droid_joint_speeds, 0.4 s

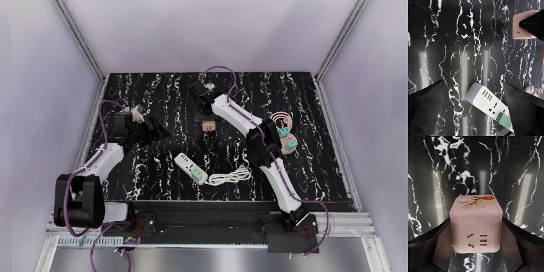R joints 39 138 126 -57 17 31, 431 2 71, 46 -1 -89, 6 -100 4, 57. L joints -3 76 40 -8 26 -29, 323 201 105, 62 -47 -62, 2 -79 62, 82. Camera -161 1 955, 50 2 -87, 1 -100 -2

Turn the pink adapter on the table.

[-0.07, -0.06, -0.10, -0.03, -0.71, -1.48, 0.51, 0.00, 0.00, 0.00, 0.00, 0.00, 0.00, 0.05]
